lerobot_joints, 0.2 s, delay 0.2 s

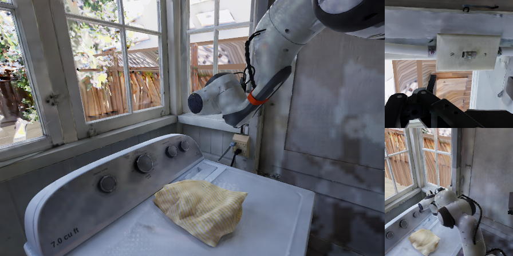R joints 5 32 1 -94 -100 115 36, 794 -122 305, 52 -84 -14, -8 12 -99, 88. Camera 45 401 460, 89 -35 -30, -37 -93 -2
{"j1.pos": 5.0, "j2.pos": 32.0, "j3.pos": 1.0, "j4.pos": -93.7, "j5.pos": -100.2, "j6.pos": 115.2, "j7.pos": 35.7, "grip.pos": 100}

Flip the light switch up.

{"j1.pos": 5.1, "j2.pos": 29.6, "j3.pos": 1.6, "j4.pos": -96.6, "j5.pos": -98.0, "j6.pos": 114.7, "j7.pos": 35.2, "grip.pos": 99}
